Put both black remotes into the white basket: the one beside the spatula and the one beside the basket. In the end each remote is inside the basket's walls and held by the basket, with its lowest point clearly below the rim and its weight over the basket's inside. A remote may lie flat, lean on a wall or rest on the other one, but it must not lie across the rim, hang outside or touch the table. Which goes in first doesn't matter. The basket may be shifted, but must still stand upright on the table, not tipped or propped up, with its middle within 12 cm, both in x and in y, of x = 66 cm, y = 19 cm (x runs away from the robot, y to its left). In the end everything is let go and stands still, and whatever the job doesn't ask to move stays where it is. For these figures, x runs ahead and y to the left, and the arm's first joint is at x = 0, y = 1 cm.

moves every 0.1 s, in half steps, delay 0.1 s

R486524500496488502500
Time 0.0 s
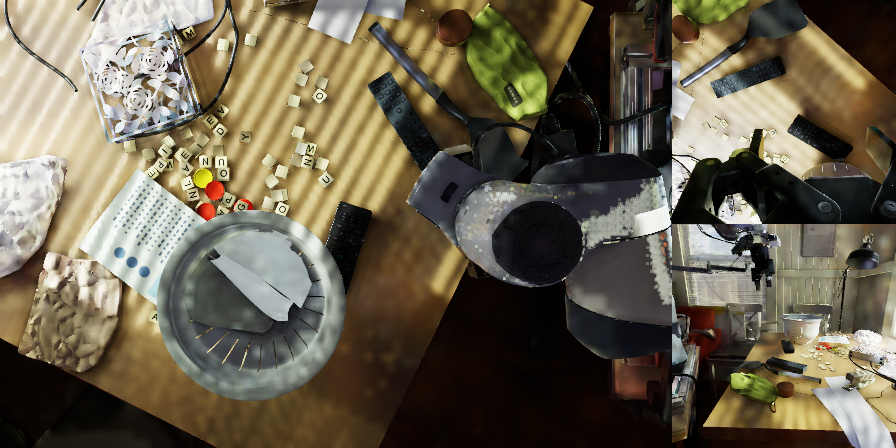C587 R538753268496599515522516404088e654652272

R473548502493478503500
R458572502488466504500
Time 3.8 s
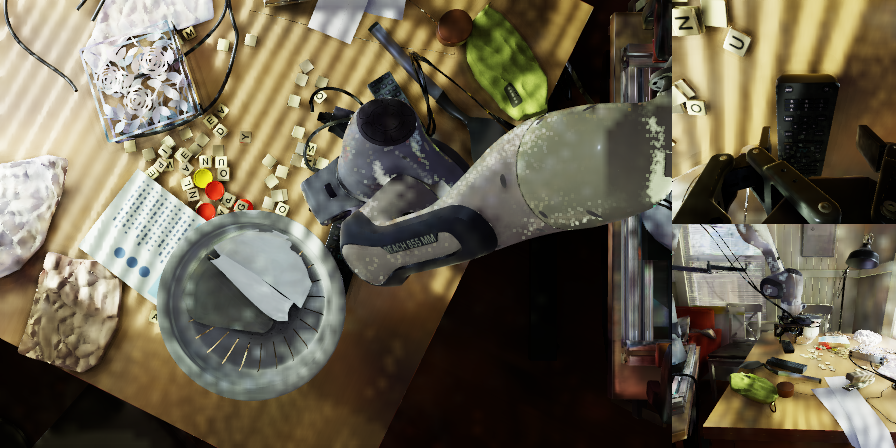C587 R506817263491594468596500470076e584666273

hold
hold
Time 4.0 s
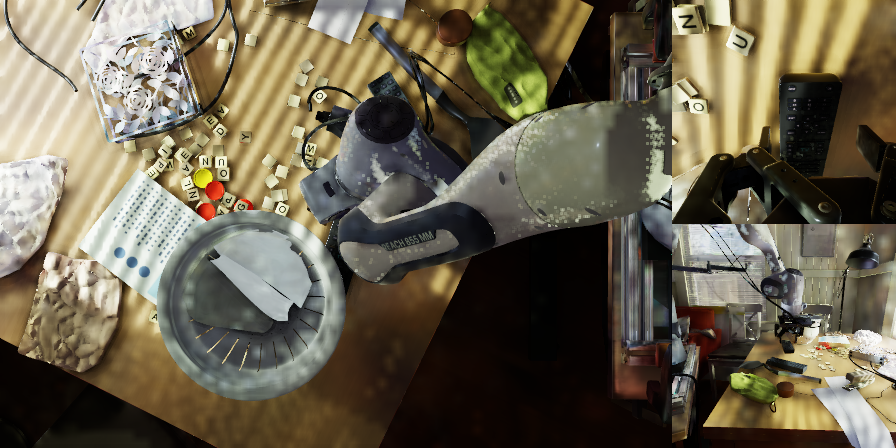C587 R505817263490594468596500471076e583666274

hold
hold
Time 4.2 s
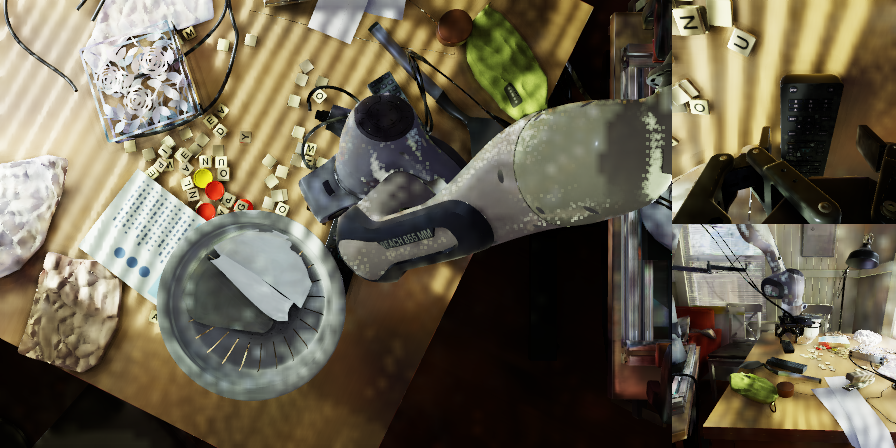C587 R505817263490594467596500471076e583666274

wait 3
R496518495
R490536489
R490548486
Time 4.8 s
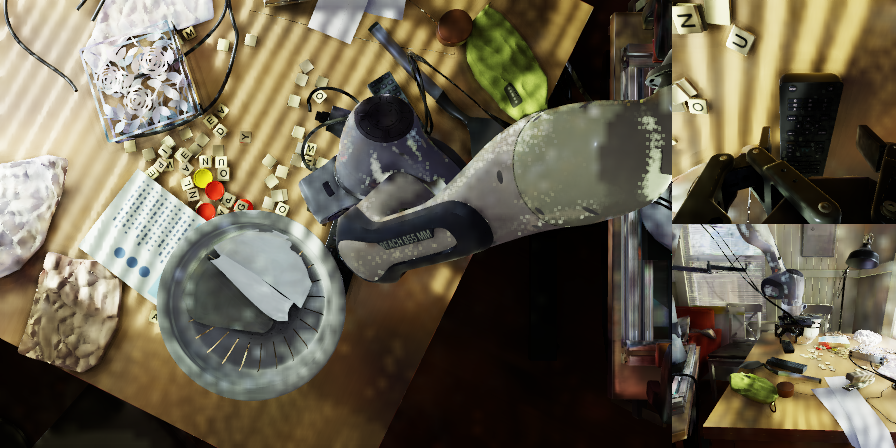C587 R505817262491594467596499471076e583667274

R489552488
R489544495
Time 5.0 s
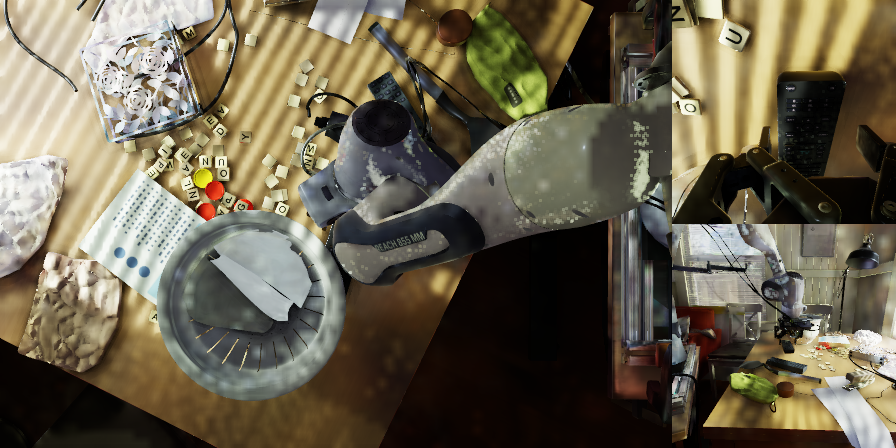C587 R505820260491594466596498471076e581668274

R488534500
R488520504
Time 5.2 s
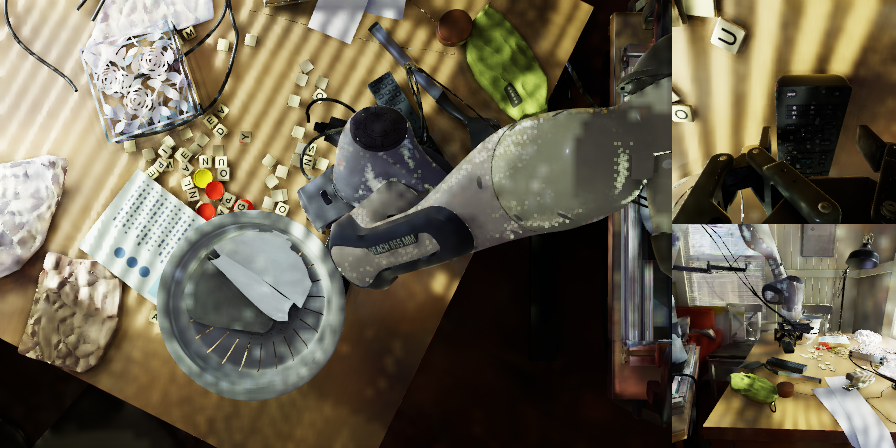C587 R505824259492594466596498471076e578670273

R490510505
R491504506
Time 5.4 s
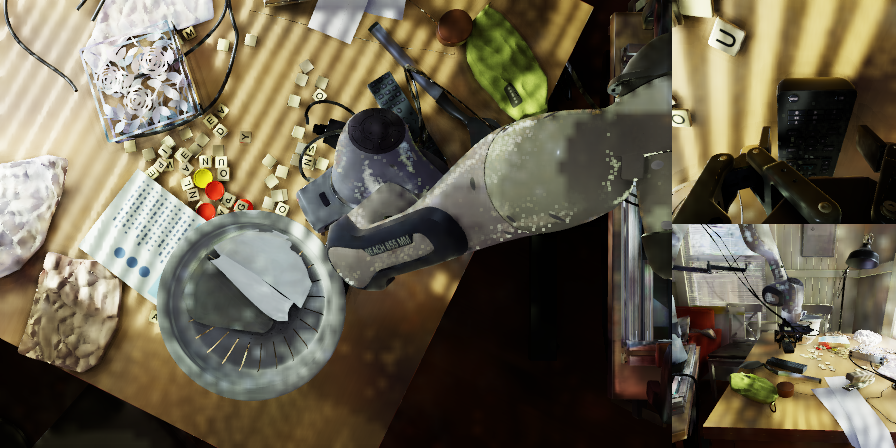C587 R505825259492594466596498471076e577671273

R493502507
R495502508502500504460
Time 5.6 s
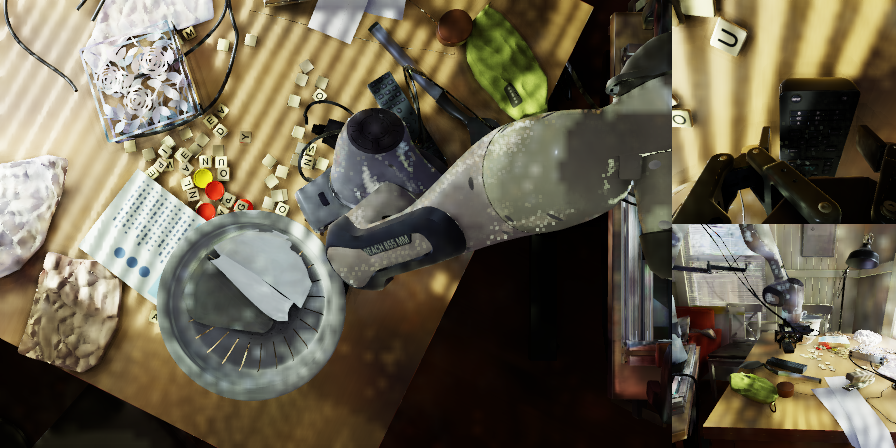C587 R504825259492594466596498471076e577672274

R496502507502500504460
R498502506503500502460
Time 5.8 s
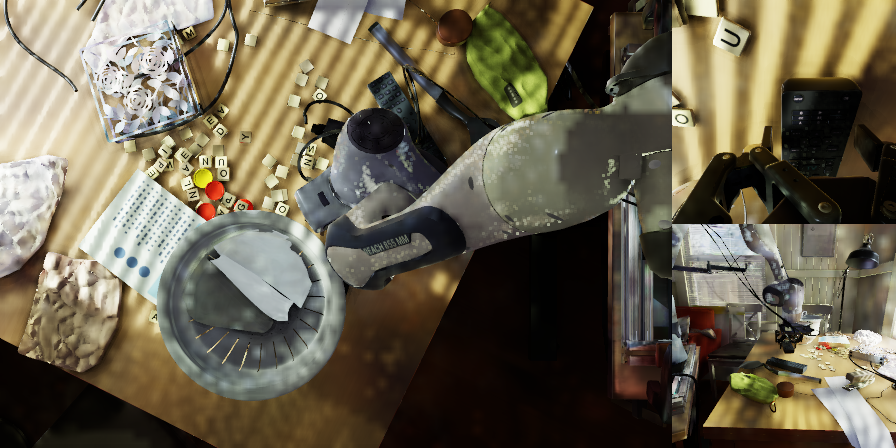C587 R504825259491594466596499471068e577672274

R500502504502500501460
R501502503502500501460
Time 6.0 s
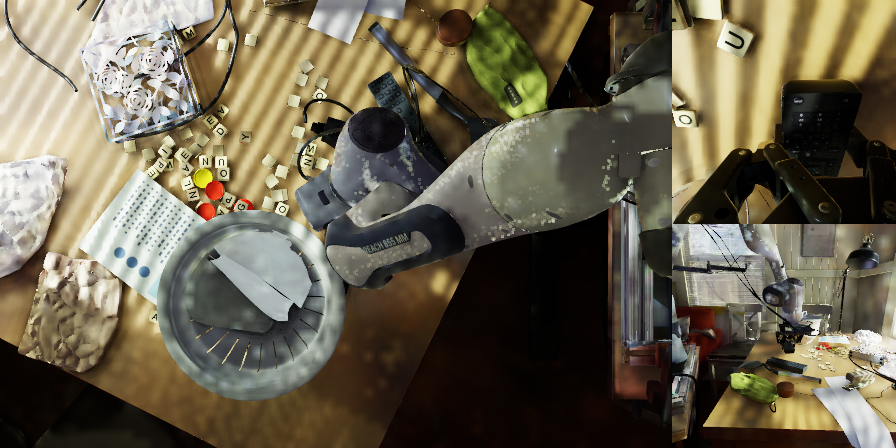C587 R504825260490594466596499471055e577672274

R502502501502500501460
R502502501502500501460
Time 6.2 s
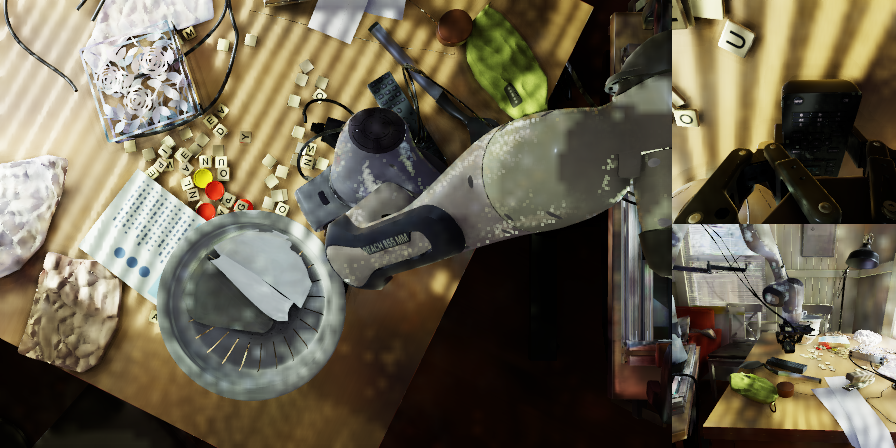C587 R503825260490594467596500471055e577672274

R503502502
R504502500
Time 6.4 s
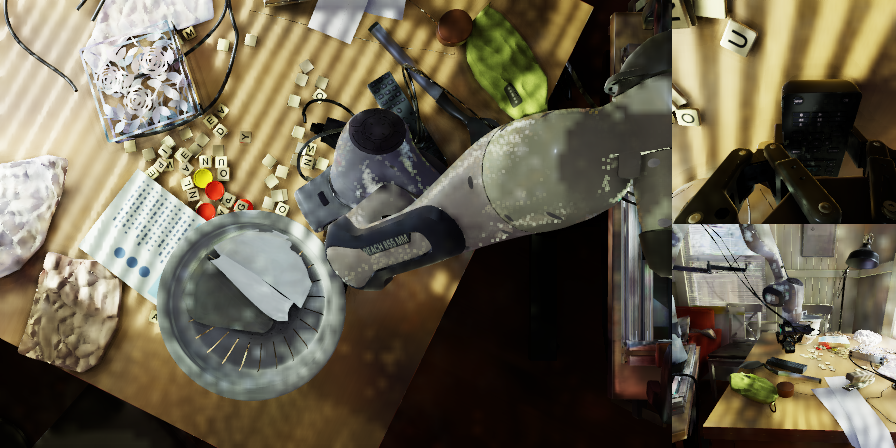C587 R503825260490594467596500471055e577672274

R506502502
R506502502
R529496511
R552490519
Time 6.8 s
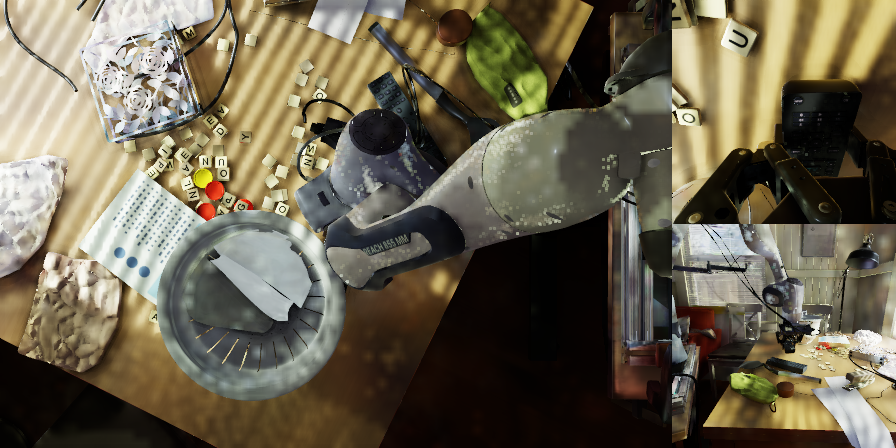C587 R503825260489594467596501471055e577672274

R581466530
R601442538
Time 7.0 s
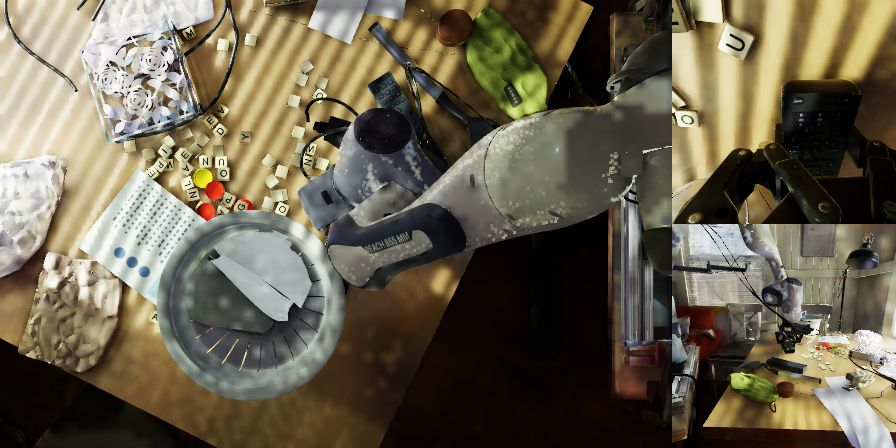C587 R505825261489594467596501471055e578671274

R615412539
R612382536
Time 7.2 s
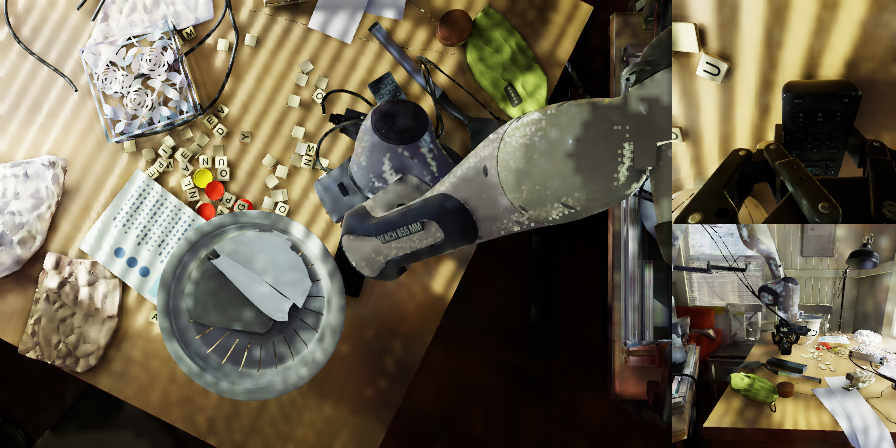C587 R512824264490594468596500471055e581668276

R601354528
R574376514
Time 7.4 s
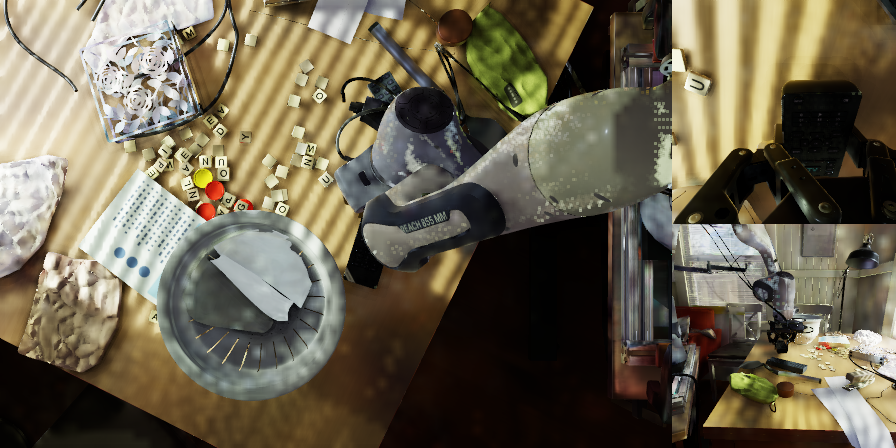C587 R518819268490595469596501471055e588663276

R570368509
R552360497
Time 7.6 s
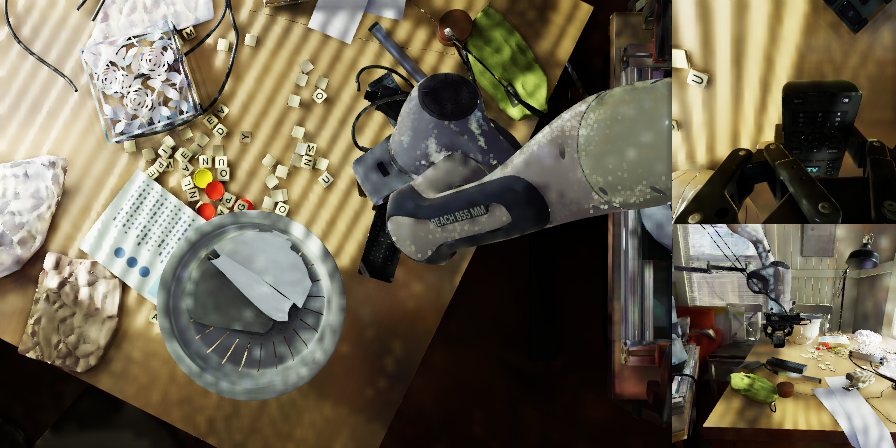C587 R523811270489594469596502472055e597658276

R537346490496502495490
R503342473495502497490
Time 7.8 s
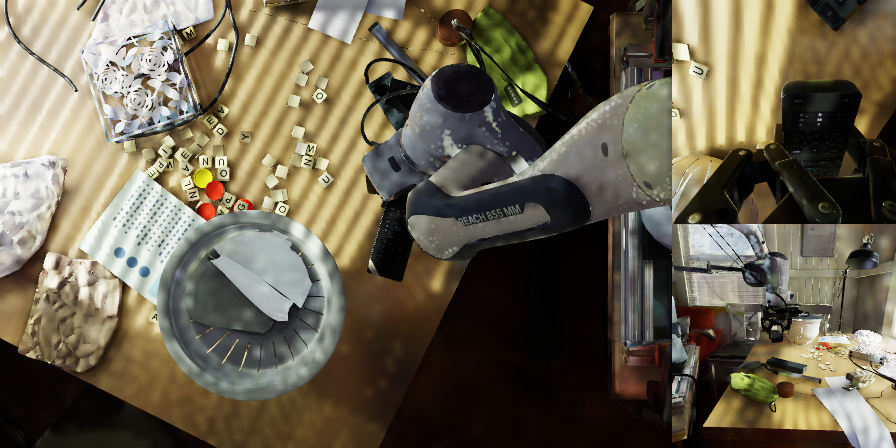C587 R525803270489594469596502472055e606654276

R475346458
R449364446
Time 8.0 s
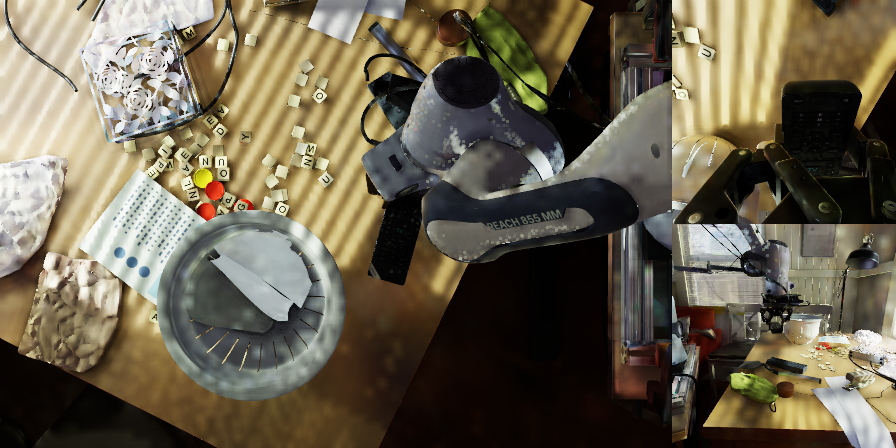C587 R524793269489594468596502473055e615651275

R427380435
R420400433499502494490
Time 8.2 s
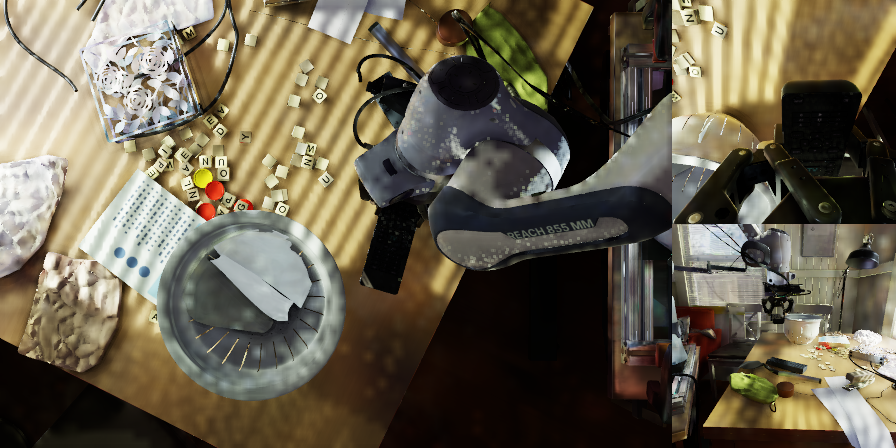C587 R520783265488594468596503472055e620650275

R419414434500502493490
R443442455500502493490
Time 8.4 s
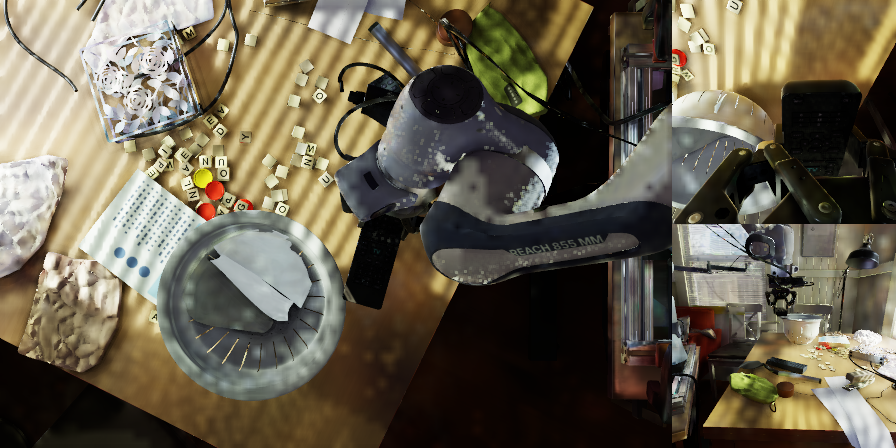C587 R514776260487594467596503472055e621650274

R467466474498502492490
R486486491499502490490
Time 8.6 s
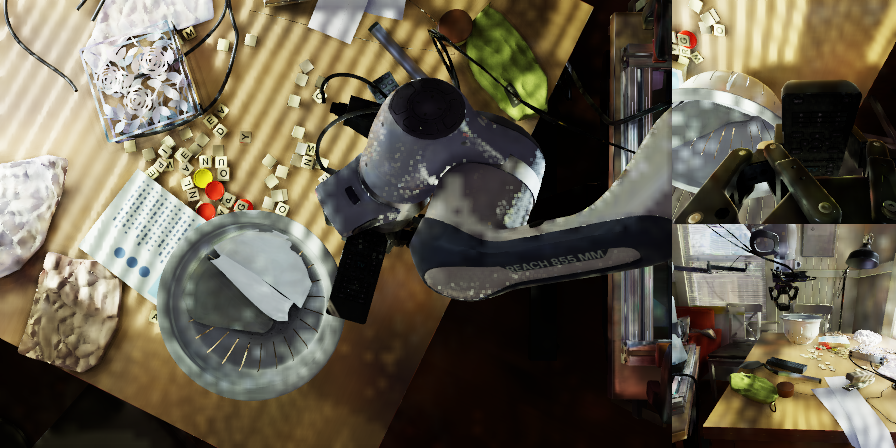C587 R509772257487594467596504472055e620650274

R497492498501502491490
R500492500501504491490
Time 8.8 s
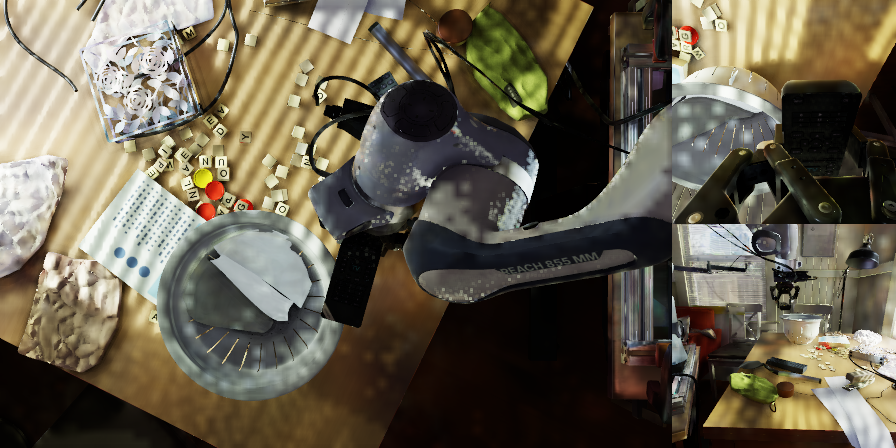C587 R508772256488594467596503472055e618650274

R500488500500504493490
R500486500
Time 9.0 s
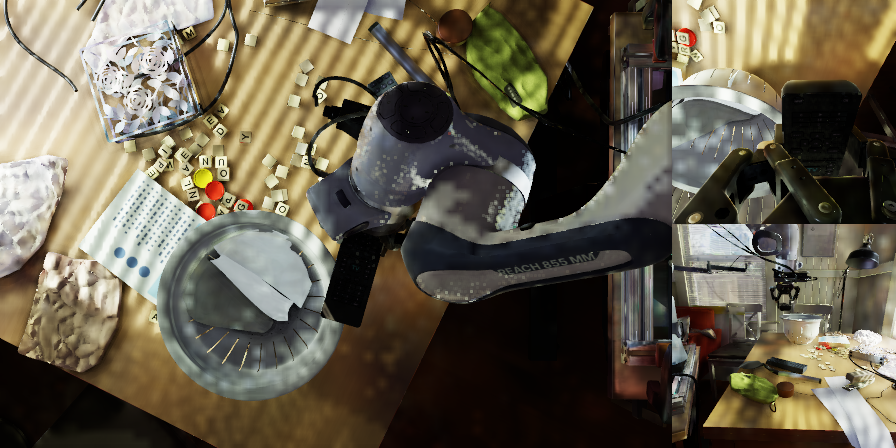C587 R508772256489594467596502472055e618650274

R500490500
R501494498
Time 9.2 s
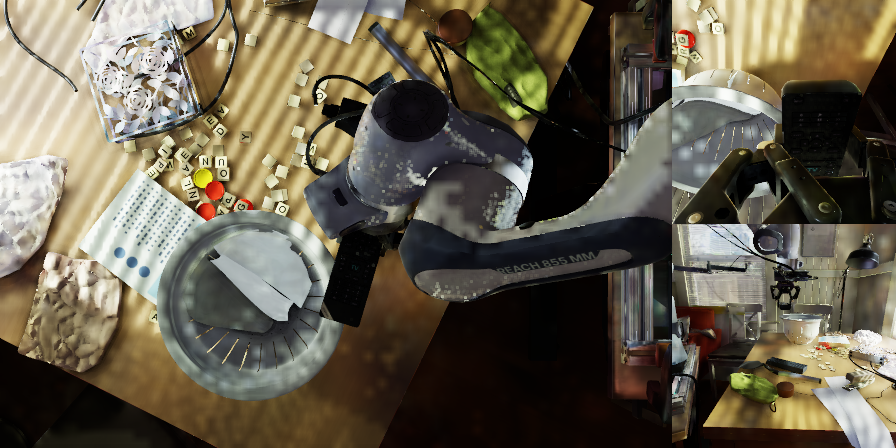C587 R508771256490594467596500471055e618650274

R502498497
R502500497
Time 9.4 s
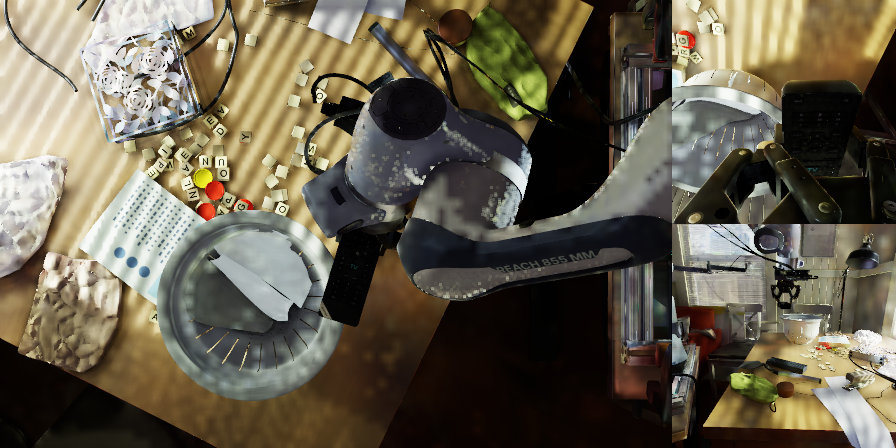C587 R508770256490594467596500471055e618650274

hold
hold
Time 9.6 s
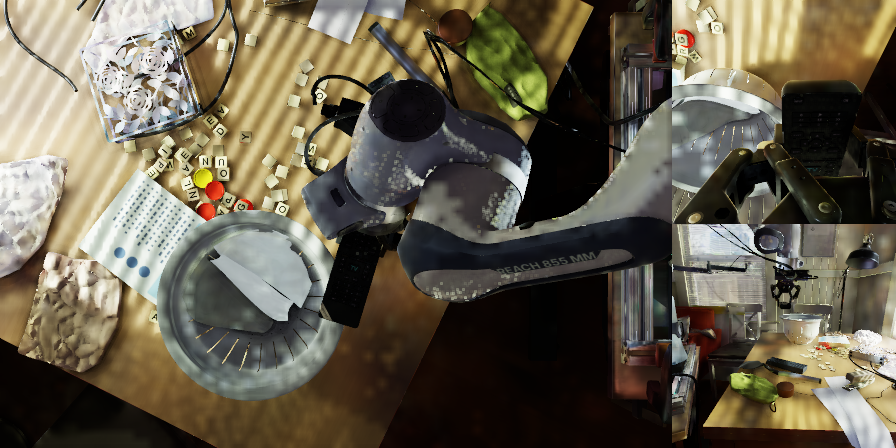C587 R508770256490594467596499471055e618650274

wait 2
R480508487504512498490
R458516473509526494490
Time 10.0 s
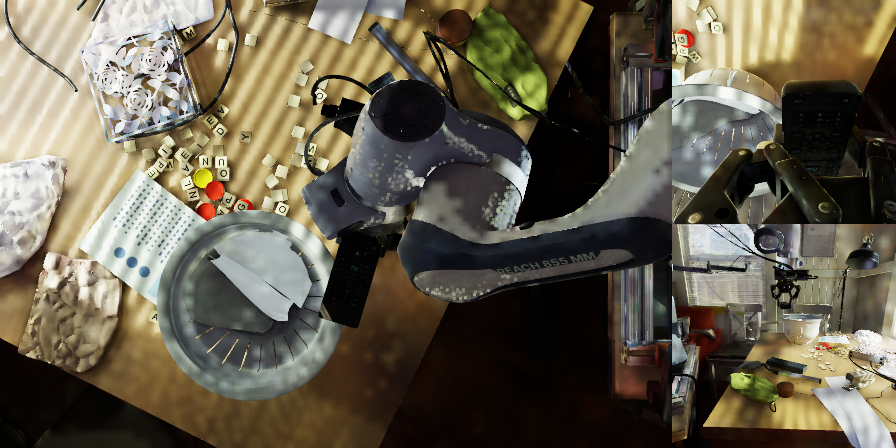C587 R508770256491594467595499470055e618650274

R434524458511540490490
R414530445514548490490
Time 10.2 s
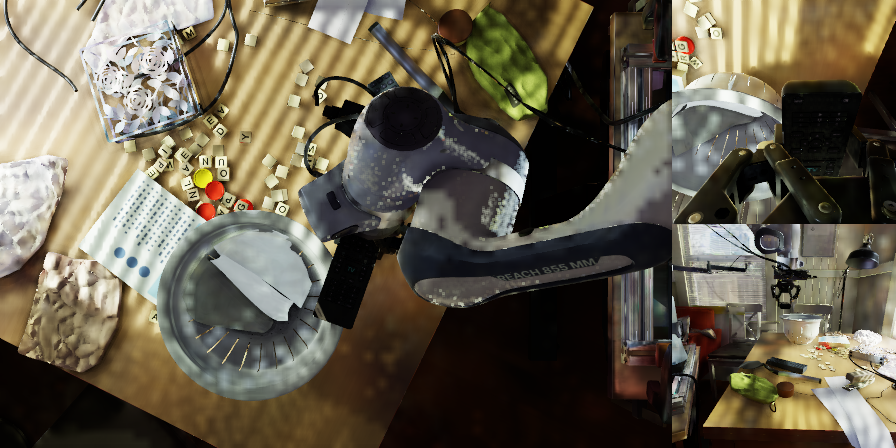C587 R507771255491595470593498464055e616651273

R428528457509536494490
R422530458509536494490
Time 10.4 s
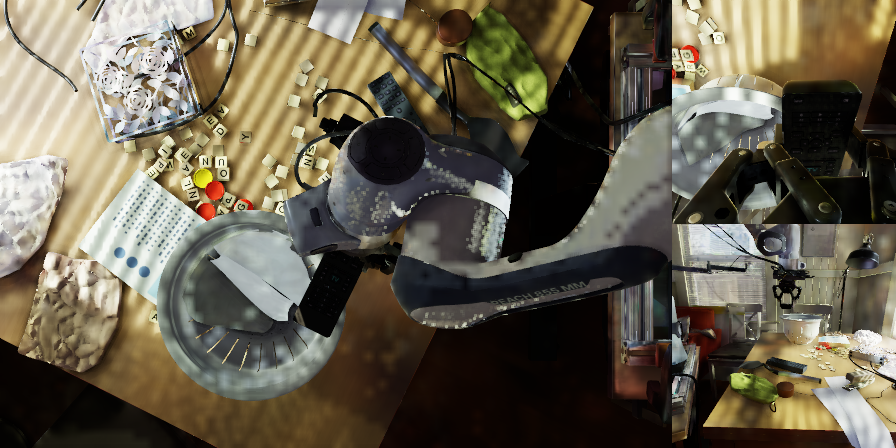C587 R502772251491596474588496453055e612652273

R419532460509540494490
R431524471508532495490
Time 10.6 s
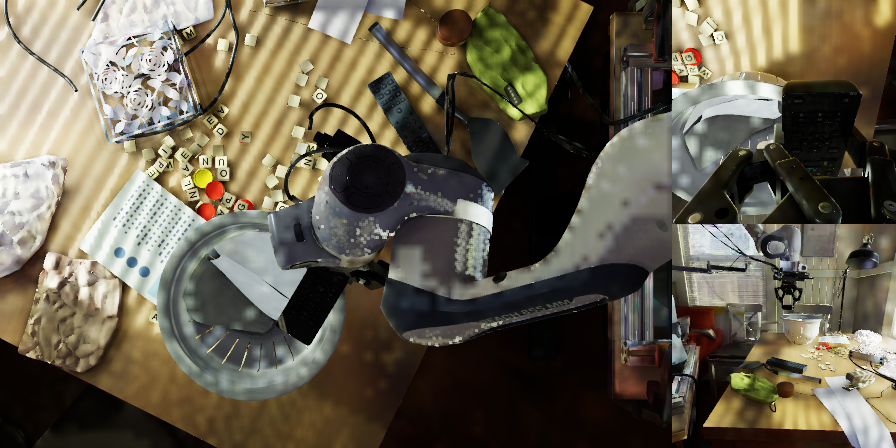C587 R498774248491597478584496446055e608653272

R428530464506536494490
R426536460507540493490
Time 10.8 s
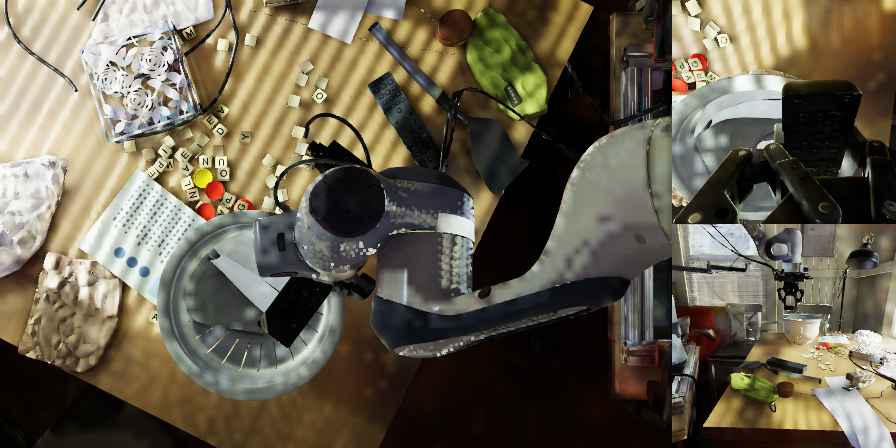C587 R494775246491598481579495438055e603655271

R424546459510548492490
R424556459511550490490
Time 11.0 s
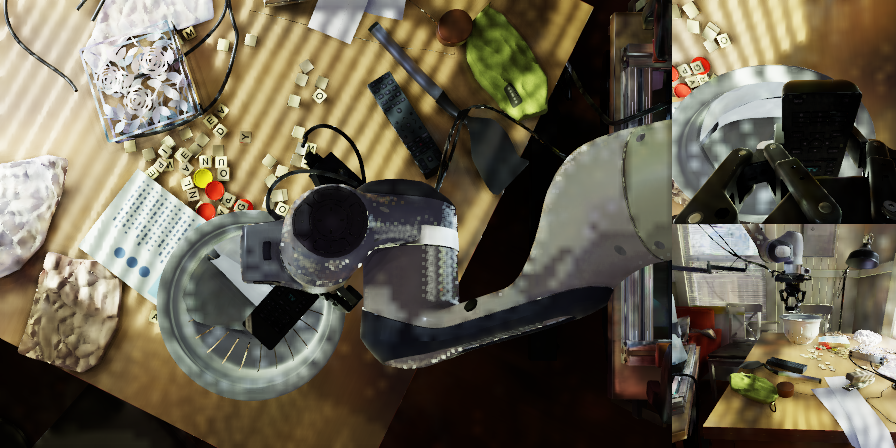C587 R490777244491598484572495430055e599657270

R435568464512552489490
R444578472513552487490
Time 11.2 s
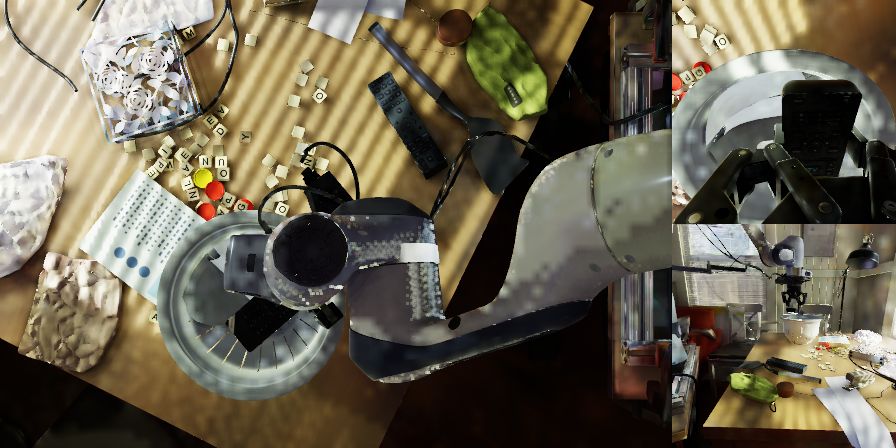C587 R486781241492599489562496422055e594659269

R457588482511552486490
R465594488511552486490
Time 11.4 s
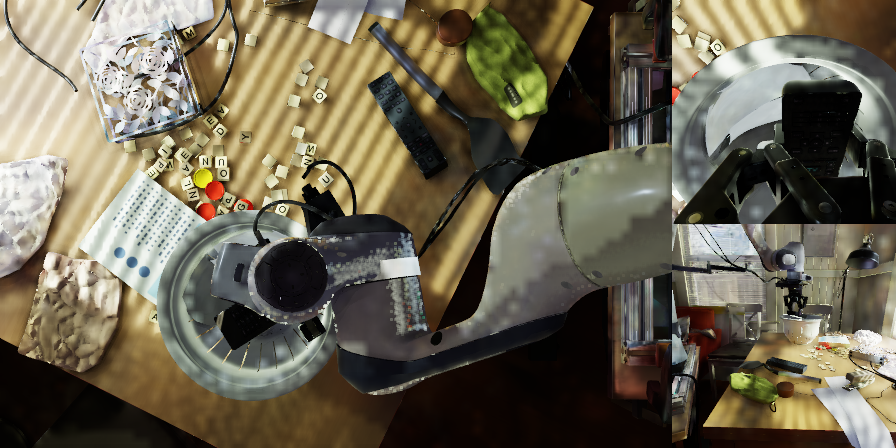C587 R483786239494600493551497414055e588663266

R475592494510544488490
R482584495508534491490
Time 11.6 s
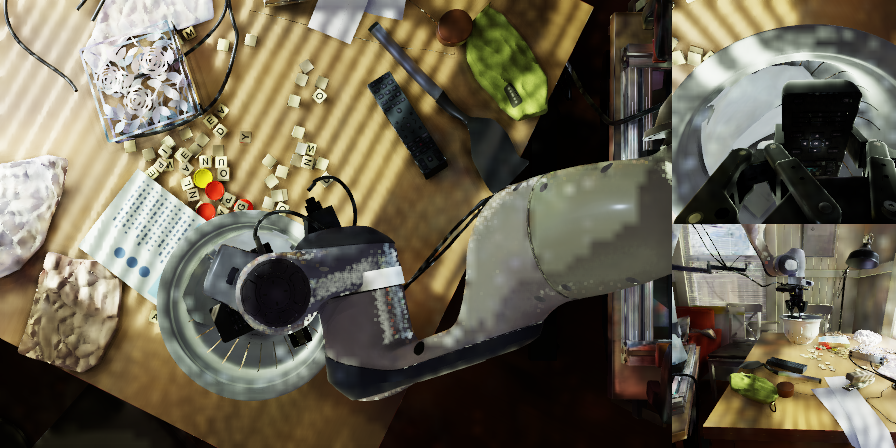C587 R481792238496600496539498408055e584667264

R486572496507524493490
R489556498505516496490
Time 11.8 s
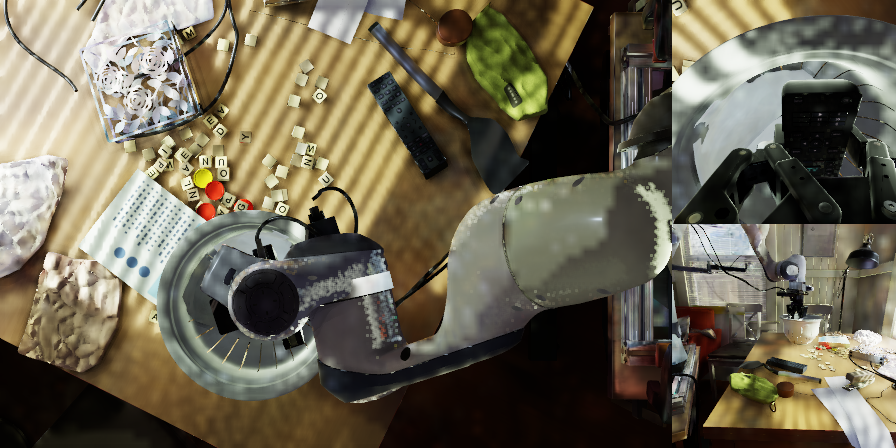C587 R480799238499600499531499405055e580670262

R489544498502510497490
R489536498
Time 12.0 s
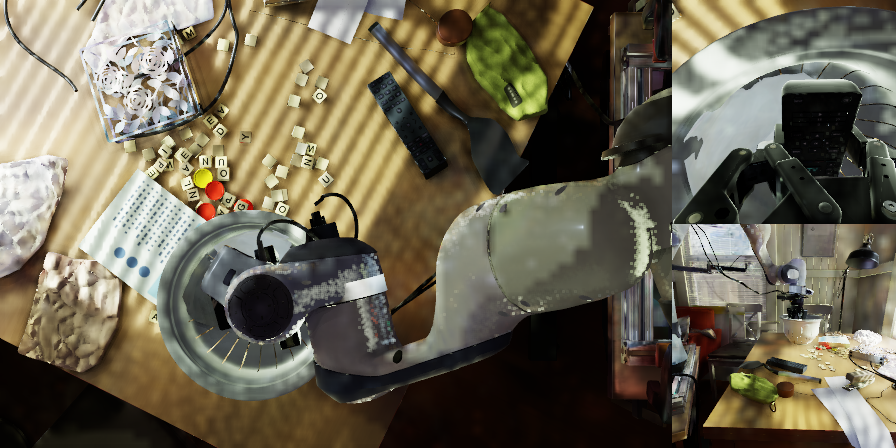C587 R480803238500600500527500404055e578672261

R489532498
R492530497
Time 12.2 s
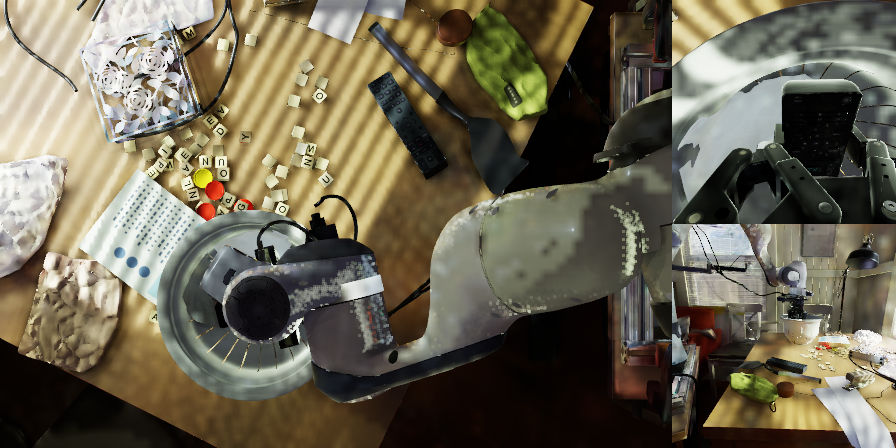C587 R480805239501600501526500403055e576674261

R493530496
R492528495
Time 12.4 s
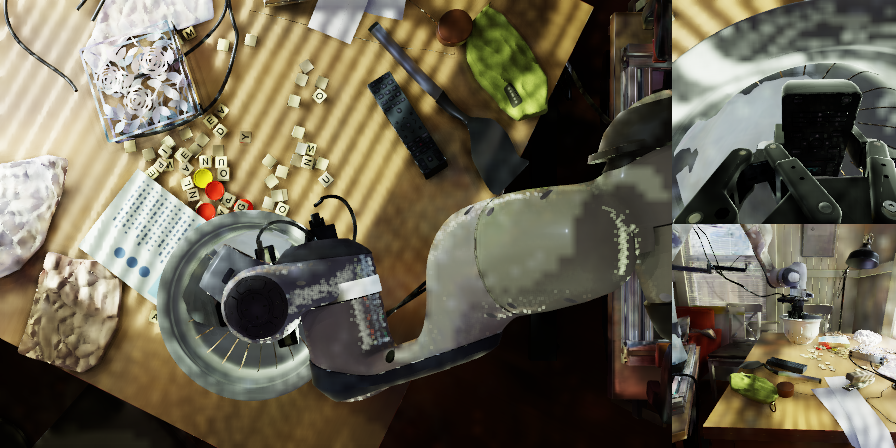C587 R480806239502600501526500403055e576674261

R492528495
R490524494
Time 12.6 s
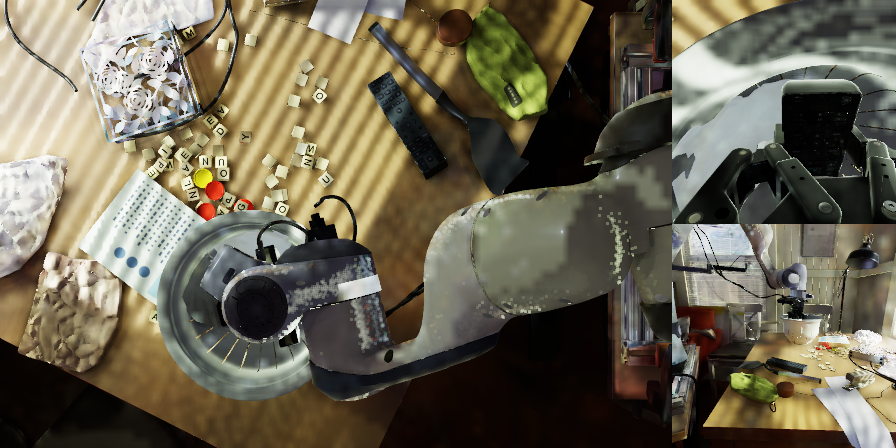C587 R480808239502600501525500403055e575675261

R492520495
R492514495
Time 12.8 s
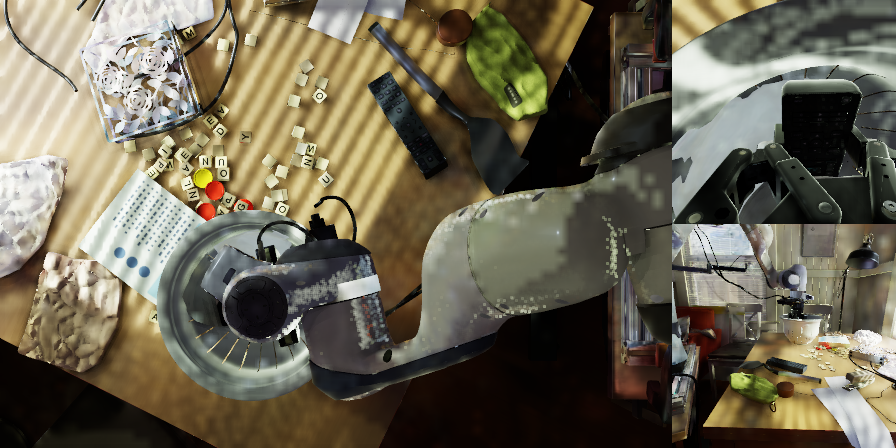C587 R480809239502600501525500403055e574676260

R492510495
R492508495
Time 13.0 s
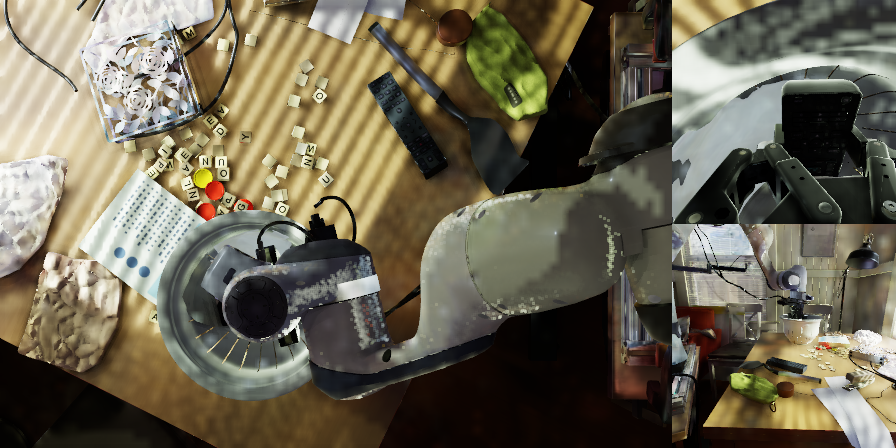C587 R480809239502600501525500403055e574676260

R492508495
R493510496
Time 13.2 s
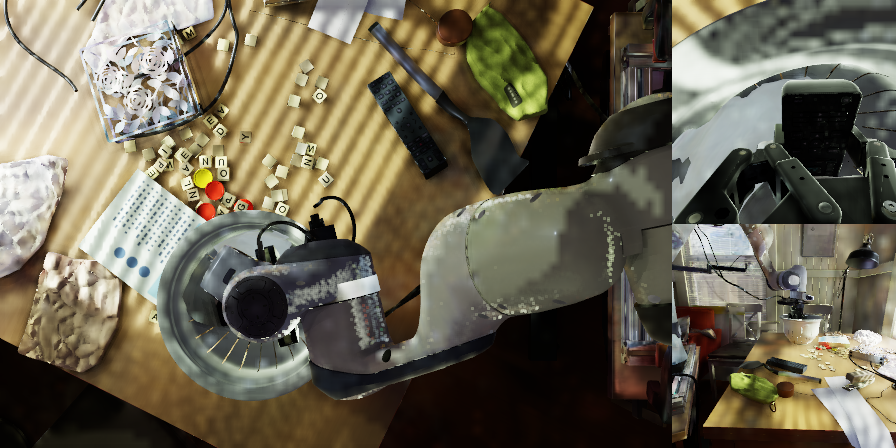C587 R480809239501600501525500403055e574676260

R495508497
R498504496
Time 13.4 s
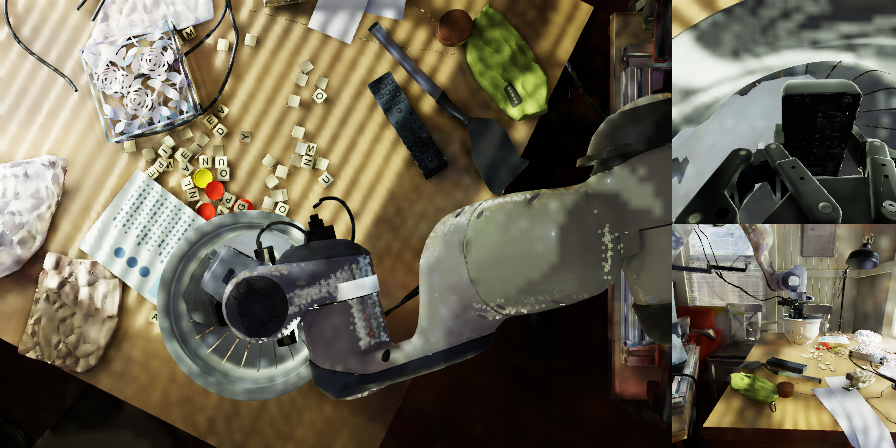C587 R479810239501600501525500403055e574676260

hold
hold
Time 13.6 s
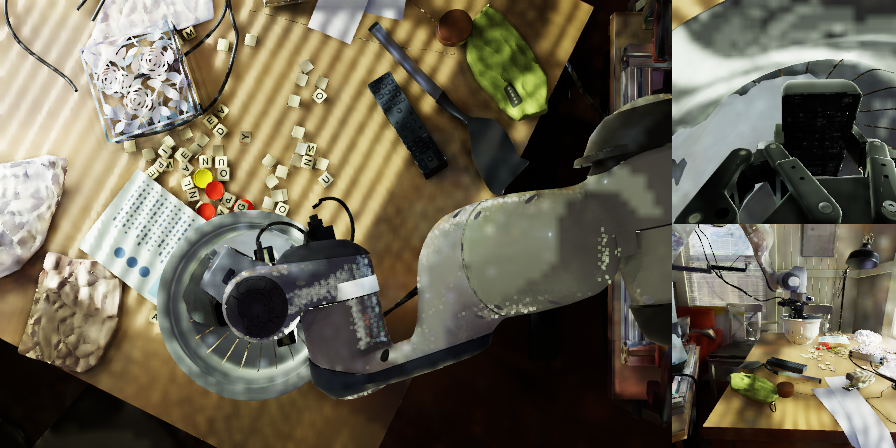C587 R479811238501600501525500403055e573677260

hold
hold
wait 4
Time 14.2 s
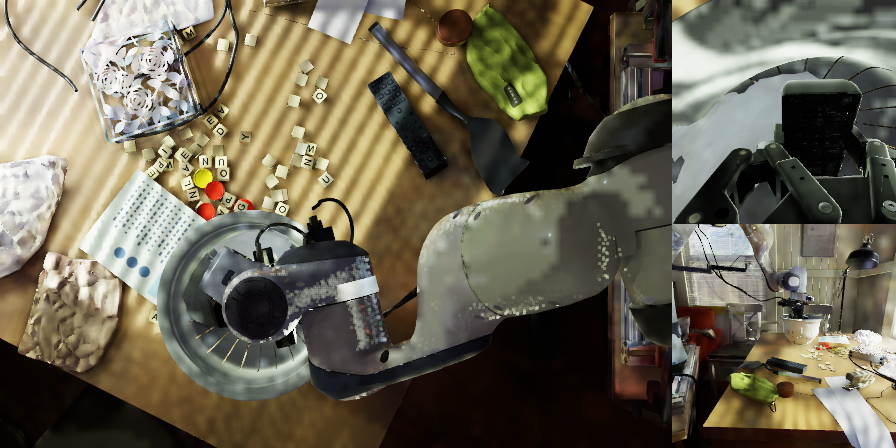C587 R479811238500600500525500403055e573677260

hold
R502498501500500500520
R502498501500500500520
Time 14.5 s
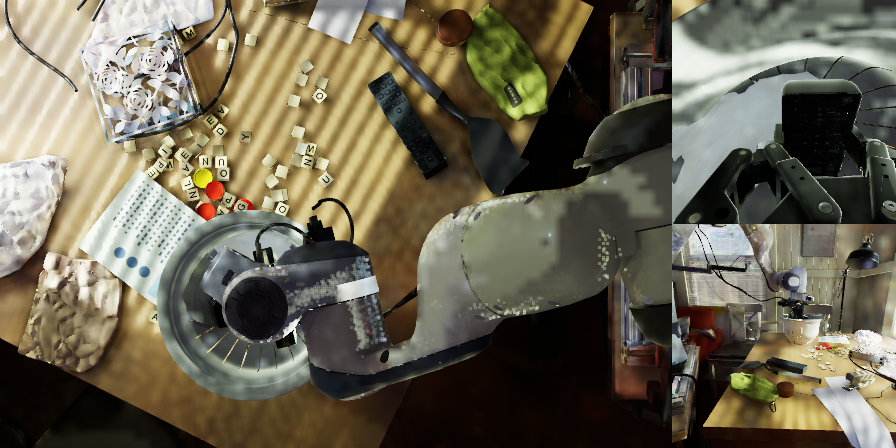C587 R479811238500600500525500403055e573677260

R502496501500500500520
R502496501500500500513
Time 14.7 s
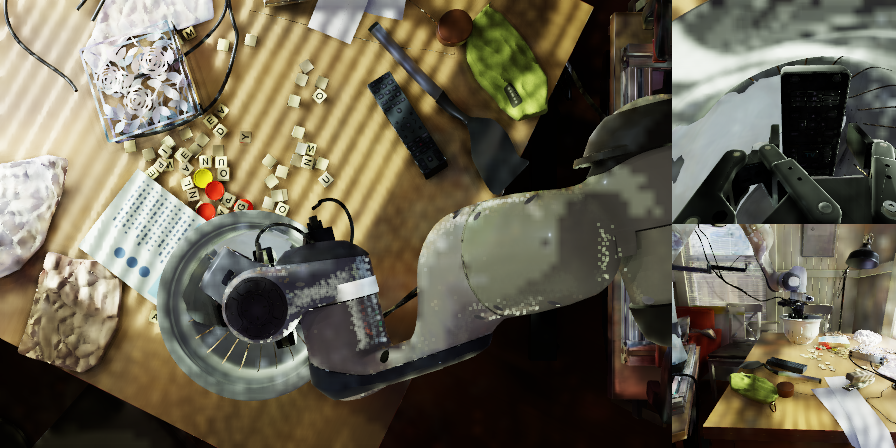C587 R479811238500600500525500403066e573677260

R503466502
R503438502
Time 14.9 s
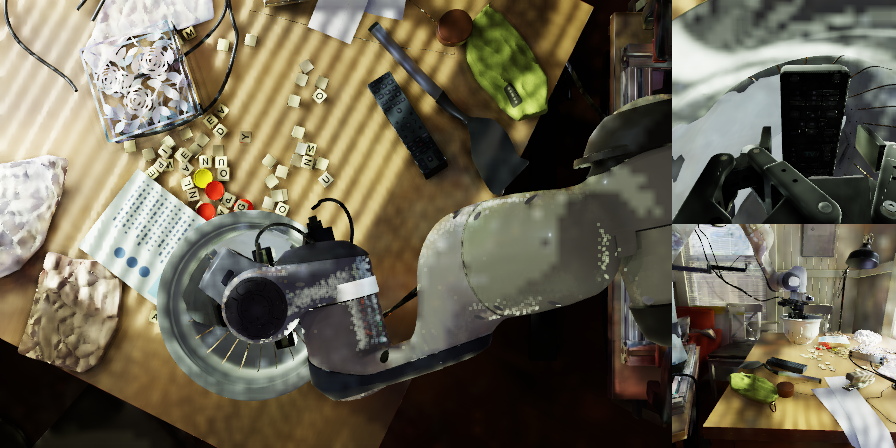C587 R478810238500600500525500403075e574677260

R506398502500512500500
R510368504499522497500
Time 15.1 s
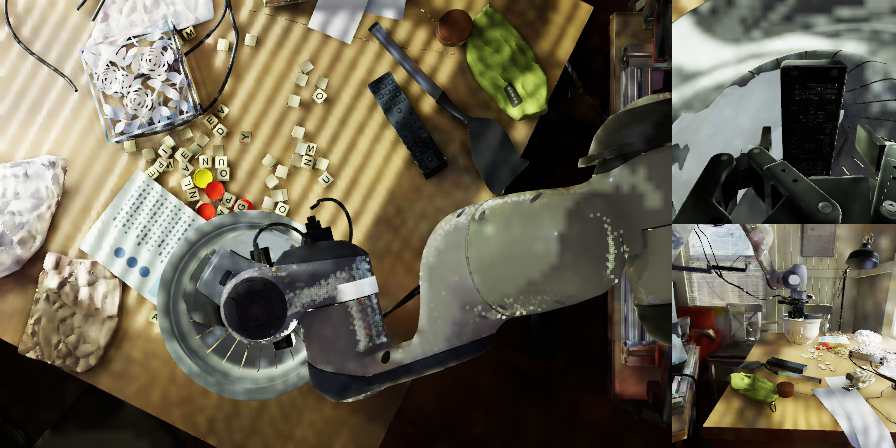C587 R478807238499600500525500403075e575675260

R519366512499534497500
R526378519499542497500
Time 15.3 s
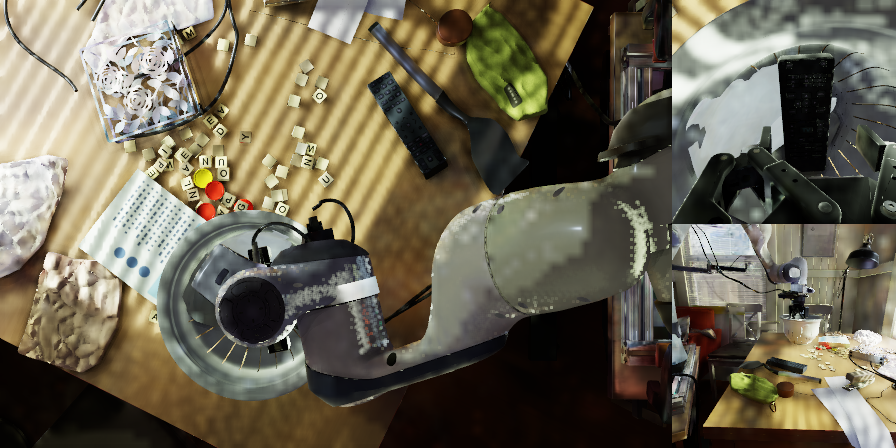C587 R477797238499600500519500402075e578672261

R544412539500546496500
R560444559500546496500
